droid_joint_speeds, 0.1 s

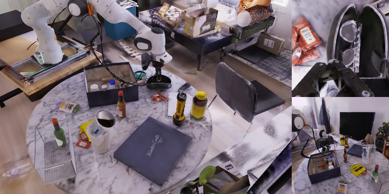R joints 24 58 3 -71 0 134 -18, 682 334 68, 3 6 -100, -67 74 2, 54. Camera 1427 -648 972, -50 57 -65, 75 66 0

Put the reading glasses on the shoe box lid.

[0.03, 0.17, 0.00, 0.32, 0.01, -0.15, -0.08, 0.21]
